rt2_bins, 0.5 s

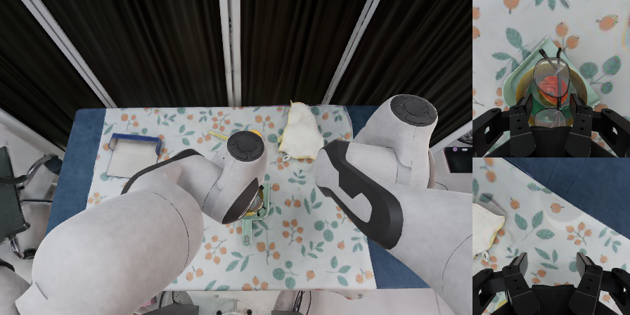R 468 -308 155, -1 0 -100, -84 -54 1, 62. L 436 -45 72, 0 1 -100, 77 -64 -1, 48. Camera 215 -59 876, 38 5 -92, 5 -100 -4

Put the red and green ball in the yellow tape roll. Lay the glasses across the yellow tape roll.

0 128 128 128 128 128 128 69 128 128 186 128 128 128 104
